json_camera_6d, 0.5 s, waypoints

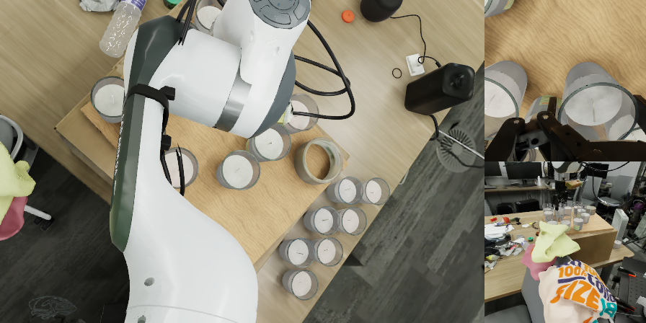R -51 -150 799, -25 4 97, -97 -6 -25, 68. Camera 1114, 26 -12 -96
{"arm": {"position": [-0.051, -0.150, 0.799], "rotation": [-0.048, 0.998, -0.050, -0.967, -0.059, -0.247], "gripper": 0.068}}

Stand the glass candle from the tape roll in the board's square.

{"arm": {"position": [-0.058, -0.147, 0.817], "rotation": [-0.042, 0.999, -0.028, -0.966, -0.048, -0.253], "gripper": 0.027}}
